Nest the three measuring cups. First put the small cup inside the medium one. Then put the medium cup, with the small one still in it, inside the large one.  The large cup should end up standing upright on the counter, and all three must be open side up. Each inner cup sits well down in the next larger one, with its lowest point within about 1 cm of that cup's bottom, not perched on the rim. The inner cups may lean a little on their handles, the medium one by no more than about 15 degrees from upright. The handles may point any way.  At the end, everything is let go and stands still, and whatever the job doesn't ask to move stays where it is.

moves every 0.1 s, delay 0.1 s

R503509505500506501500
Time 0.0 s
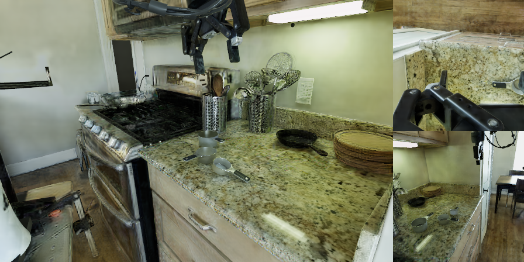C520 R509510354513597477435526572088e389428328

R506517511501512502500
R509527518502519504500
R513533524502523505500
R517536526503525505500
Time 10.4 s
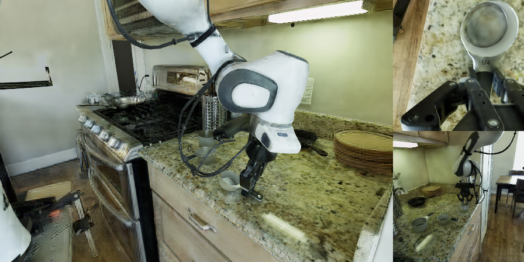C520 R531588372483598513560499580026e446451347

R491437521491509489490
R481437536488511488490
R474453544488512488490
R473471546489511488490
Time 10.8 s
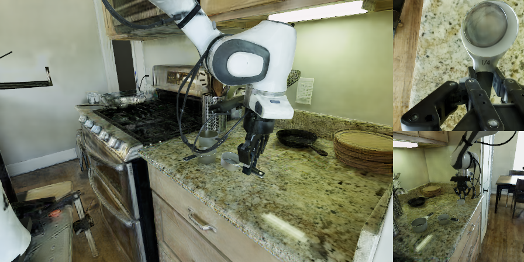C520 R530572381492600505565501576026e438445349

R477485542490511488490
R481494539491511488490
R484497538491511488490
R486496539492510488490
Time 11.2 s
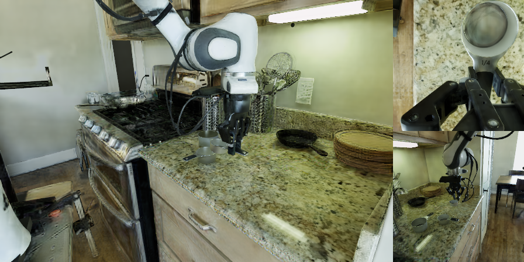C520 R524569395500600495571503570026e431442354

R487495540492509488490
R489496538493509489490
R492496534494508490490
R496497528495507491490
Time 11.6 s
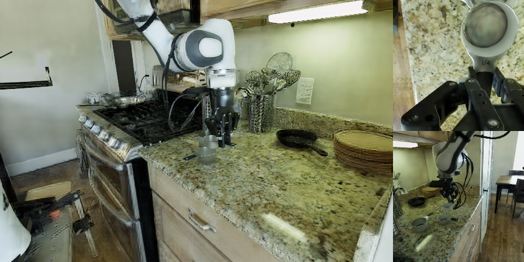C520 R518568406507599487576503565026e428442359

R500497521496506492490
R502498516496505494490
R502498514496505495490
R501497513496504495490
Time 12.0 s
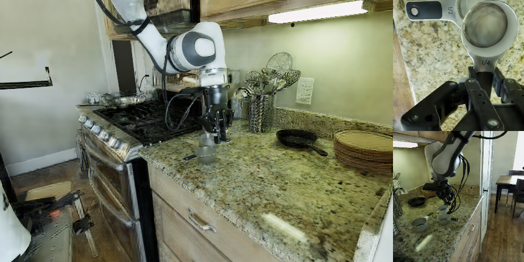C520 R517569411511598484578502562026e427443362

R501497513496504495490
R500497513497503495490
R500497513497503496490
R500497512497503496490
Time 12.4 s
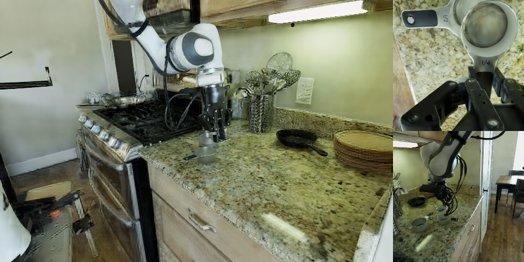C520 R516569415512598482579502561026e427444364

R501497509497503496490
R502497507498503496490
R503497505498502496490
R503497504499502497490
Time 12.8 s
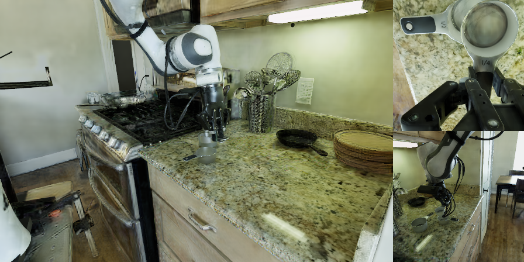C520 R516569416513597480580502560026e427444365

R503497503499502497490
R502497503499502497490
R501497503499501497490
R500498503
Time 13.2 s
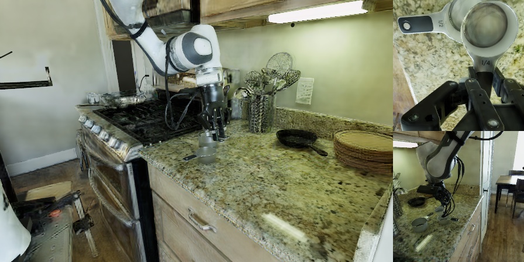C520 R516568416515597479581501559026e426444365

hold
hold
hold
hold
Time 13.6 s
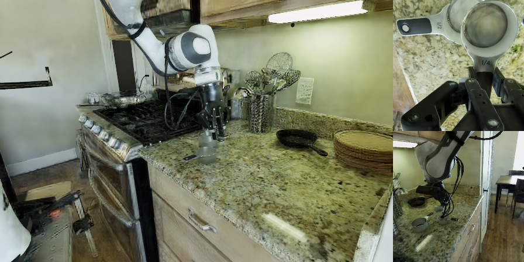C520 R516568417515596479581500559026e426444366

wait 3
R497503495
R495505489
R494511488
R494515487
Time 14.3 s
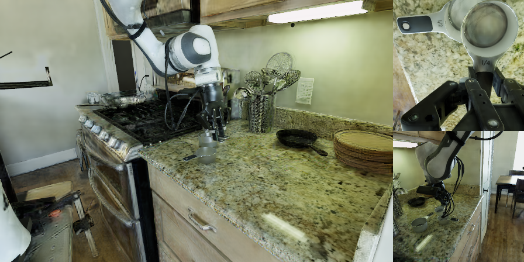C520 R516569415515596478581501559026e426444366

R495514492
R496513495
R497511498
R498509499
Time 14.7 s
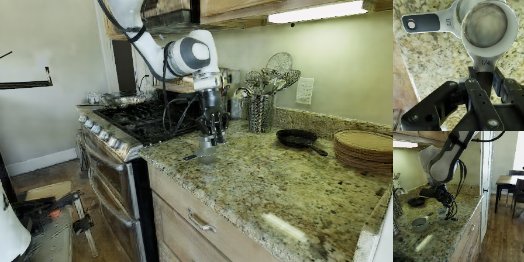C520 R515572413515596477581502559026e426445366

R499507499
R500506500
R500506500
R500507500
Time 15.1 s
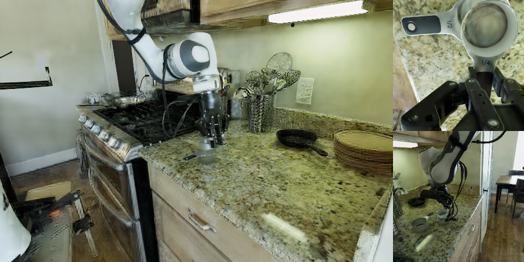C520 R514573413515596477581502559026e427445366

R500510500
R500512500
R500515499
R500515499
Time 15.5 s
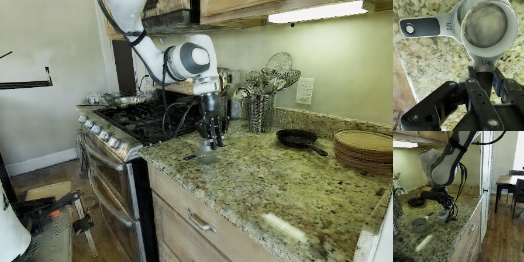C520 R514576413515596477581502559026e427446367

R500515499
R500511499
R500511499
R500510499
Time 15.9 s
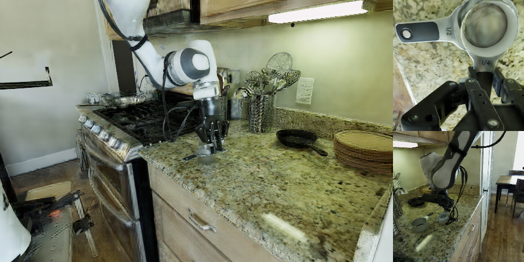C520 R514579413515596477581502559026e428447368

R500511499
R500510499
R500508499
R500505499
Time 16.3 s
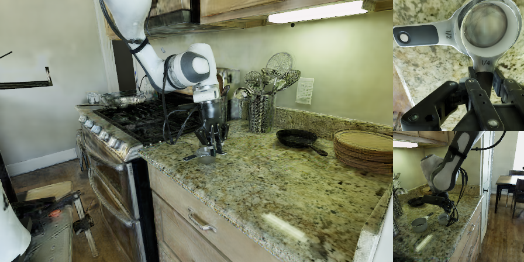C520 R514581413515596477581502559026e429448369

R500503499
R500502499
R499502499
hold
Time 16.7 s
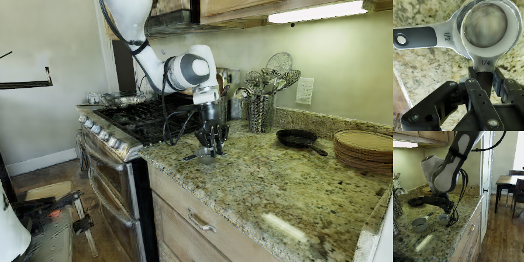C520 R514582413515596478581500559026e429448369

hold
R499498500
R498498500
R498498500
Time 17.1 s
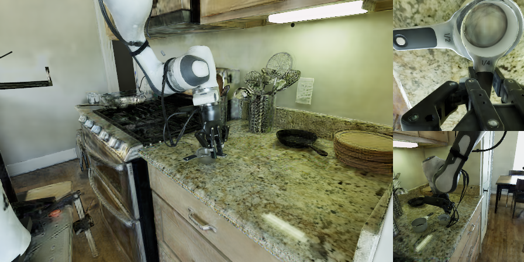C520 R514583413516596479581500559026e429448369

R498498500
R498498500
R499498500
hold
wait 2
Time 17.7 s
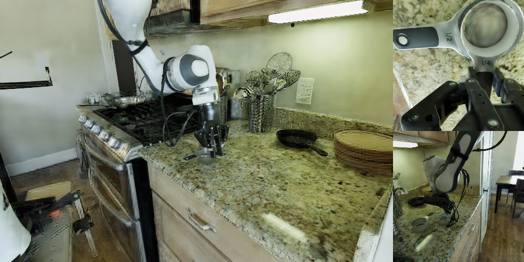C520 R514582413516597479581500559026e429448369

hold
R500500500500500501523
R500500500500500501523
R500500500500500501523
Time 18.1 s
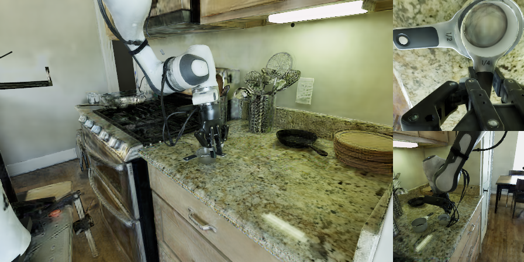C520 R514582413516597479581500559033e429447368

R500500500500500501516
R500501500500500501507
hold
hold
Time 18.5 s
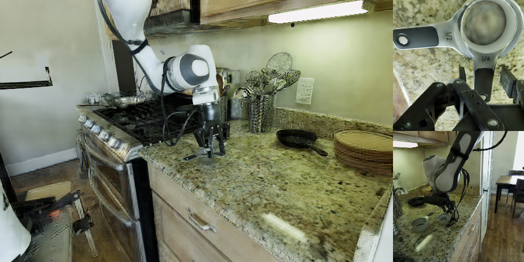C520 R514582413515597479581500559048e429447368

hold
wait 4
R500490500
R500479500
R500474501500497500500
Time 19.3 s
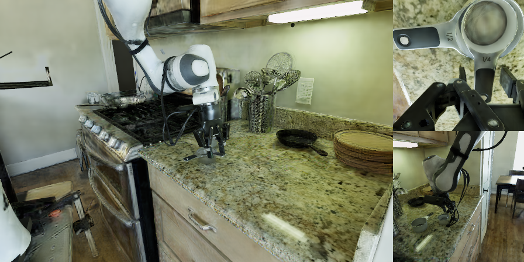C520 R514581412515597479581500559048e429447368

R500471501500494500500
R499476500501487501500
R498481499501481501500
R495485497502477502512
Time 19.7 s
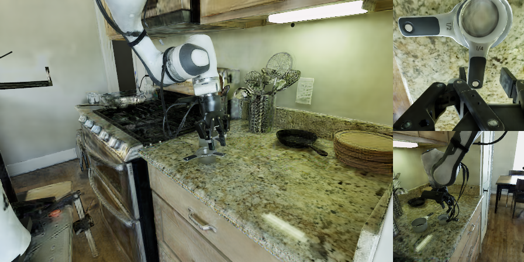C520 R515574414516597481575501566048e427444365

R494488497502475502512
R493489499503473501510
R492489500504473501500
R490491501504473501500
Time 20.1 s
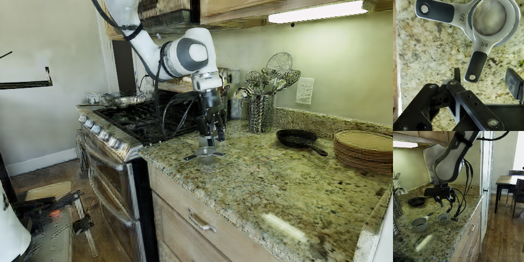C520 R514571413516598486555503583060e425442361

R488492501504473502500
R487494502504474502500
R487496502504474502500
R487497502503474501500
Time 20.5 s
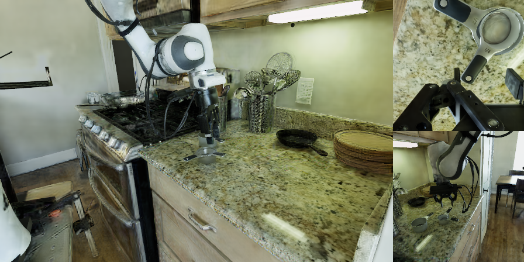C520 R511569414515599492532503595060e424439358

R487498502503473501500
R487499502503473501500
R487499502503474501500
R488499501502474501500
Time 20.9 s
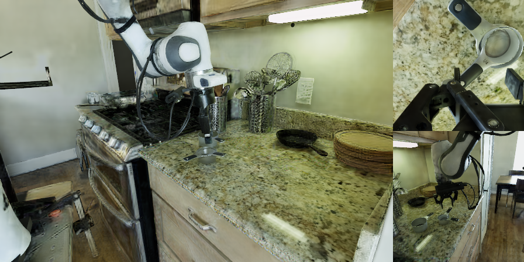C520 R507569415513599497505502600060e423438355

R488499501502474501500
R488499501502474501500
R489499501502474501500
R489499501502474501500
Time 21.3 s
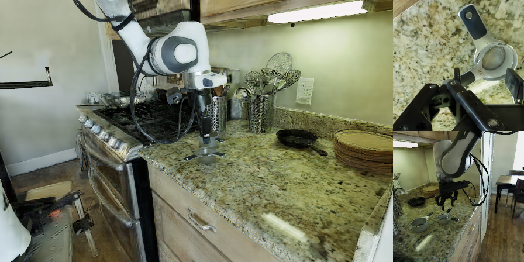C520 R504569416509600501479501598060e422437354

R489500501501474501500
R492499500501482500500
R492499500501482500500
R492499500500481500500
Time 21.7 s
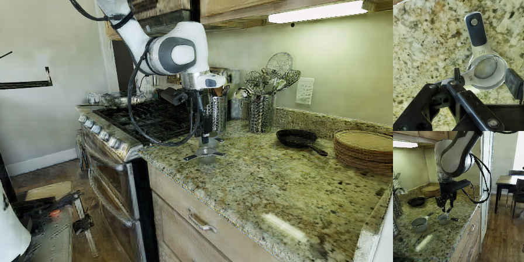C520 R501569416506600503458500591060e422437353

R493499499500484500500
R492499498500483501500
R490499498499482501500
R491498497499485501500
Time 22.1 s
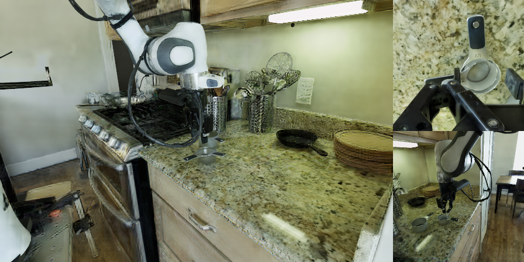C520 R499570417505600504442500581060e422437353

R494498497499490500500
R496498496500495500500
R497498495
R498498495
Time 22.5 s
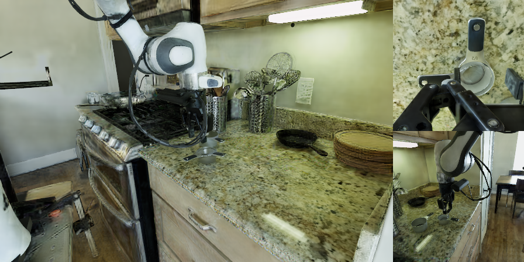C520 R498570418504600504435500576060e422437353

R498498495
R498497497
R498498498
hold
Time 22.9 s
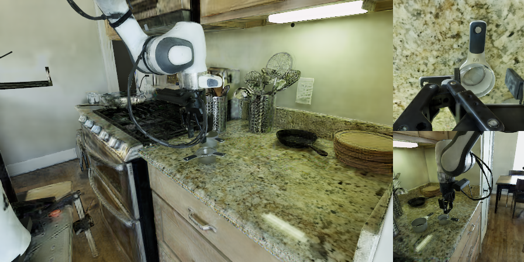C520 R498569417504600504435500576060e421436352

hold
hold
hold
R501501501
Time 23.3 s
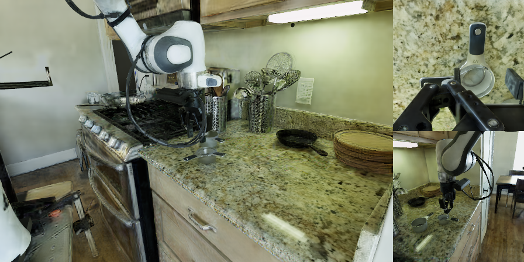C520 R497569416504600504435500576060e421436352

R501501501
R501501501
R501501501
R501501501
R501501501
R501501501
R501501501
R501501501
R501501501
R501501501
R501501501
R501501501
R501501501
R498509498500500500492
R495517495500499500492
R492530492500499500494
R491538490
R493539491
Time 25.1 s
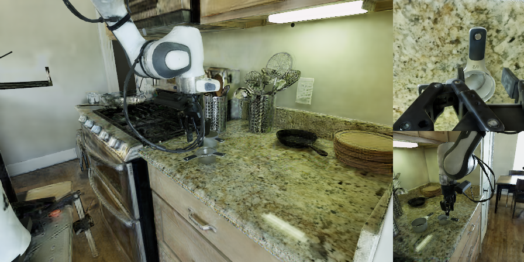C520 R495575415504600504435499576052e423437353

R496536492
R500525494
R501516496
R502508497
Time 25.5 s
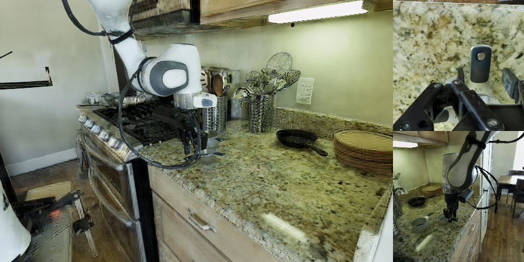C520 R493584414503600505435498576052e426440355

R502504497499498499500
R503501497498498499500
R503501497498498499500
R503501497498498499500
R503501497
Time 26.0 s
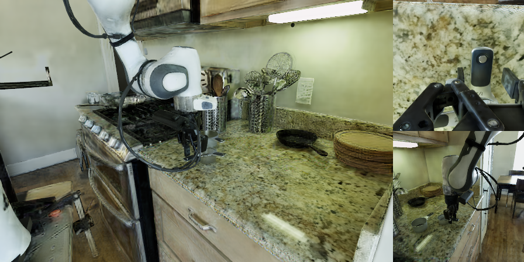C520 R494585413503600505435499576052e427440356

R502501498499498499460
R501501499499499499460
R500500500500500500460
R500500501500500500460
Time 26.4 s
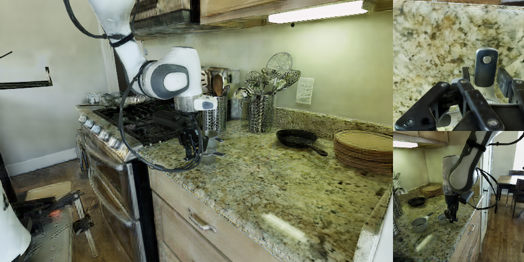C520 R494585413504600504433500575032e427440356

R500500501500500500469
R500500501500500500474
R500500501500500500474
R500500501500500500474
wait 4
R500490501
R500480500
R500459506
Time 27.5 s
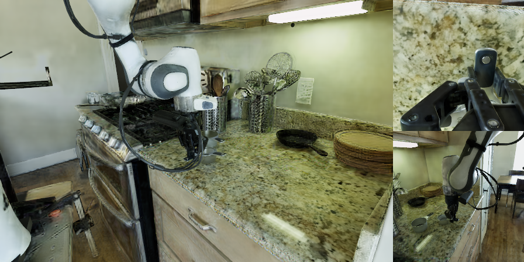C520 R494585413504600504433500574027e426440355

R498440510498501502490
R495434527498501503490
R492435544498501504490
R490454552498502504490
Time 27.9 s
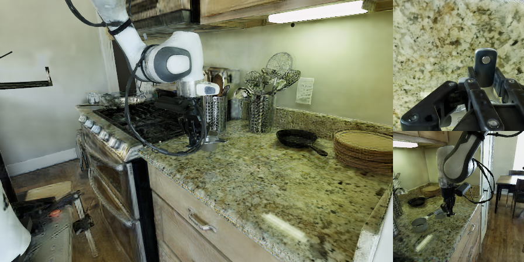C520 R496570419504600502432501573027e422438354

R490473554498502504490
R492488551498503504490
R496498536498503504490
R499502535497503504490
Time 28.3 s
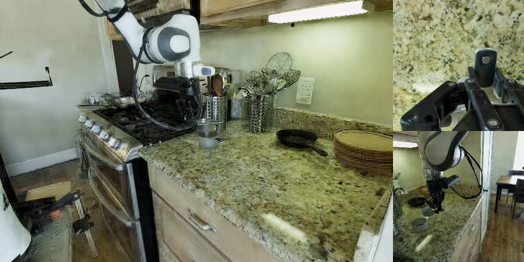C520 R493563435502600502432500573027e422438357

R501501534497503504490
R501499535497502503490
R500497533497502502490
R500497526498502502490
